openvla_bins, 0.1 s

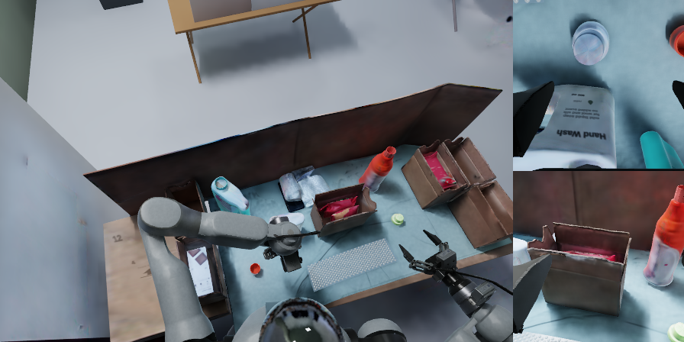R 501 215 980, -44 -64 63, 89 -42 19, 98. L 94 306 1138, 4 40 92, -95 30 -9, 92. Camera 1307, -2 -47 -88

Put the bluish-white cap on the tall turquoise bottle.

128 128 128 128 128 128 255 133 134 139 130 130 135 238
